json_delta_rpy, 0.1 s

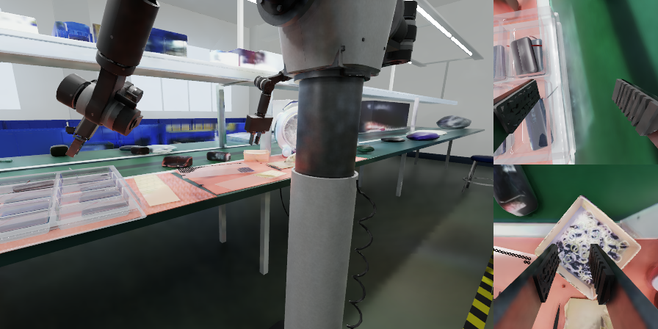R 545 -208 96, 35 0 -94, 0 -100 0, 32. L 646 537 107, 6 54 -84, 98 -18 -4, 80. Camera -361 573 237, 76 -61 -21, -63 -78 0

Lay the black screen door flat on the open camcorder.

{"right": {"grip": 0.40}, "left": {"position": {"x": -26.4, "y": 23.5, "z": -8.0}, "rotation": {"roll": -5.1, "pitch": 0.3, "yaw": 4.2}}}
